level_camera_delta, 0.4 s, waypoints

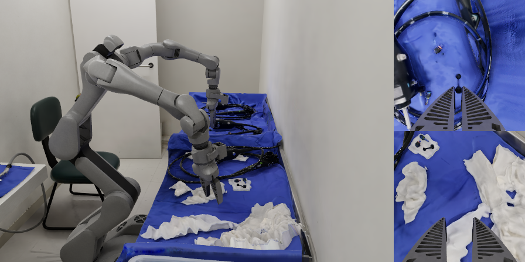R 64 718 1230, 20 96 17, 62 0 -78, 60. L 101 760 2189, 0 100 -1, -27 0 -96, 14. Camera 835, 0 34 94, 100 0 0

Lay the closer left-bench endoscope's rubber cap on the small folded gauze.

R500500500500500500502 L491414478500500500494
